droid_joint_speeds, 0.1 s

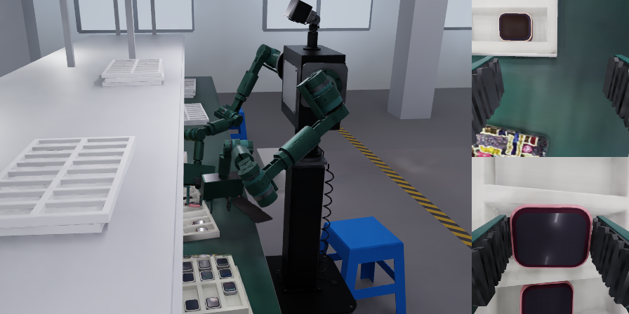R joints -62 89 61 -63 28 68 -65, 427 -27 58, 12 39 -91, 96 17 20, 50. L joints 36 52 -7 -112 -54 65 -11, 333 213 142, 7 -34 -94, -98 -19 0, 63. Camera 435 1775 920, -10 -93 -34, -99 10 0

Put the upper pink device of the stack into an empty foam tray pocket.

[0.11, 0.09, 0.00, 0.25, -0.16, 0.11, 0.07, 0.52, 0.00, 0.00, 0.00, 0.00, 0.00, 0.00, 0.00, 0.21]
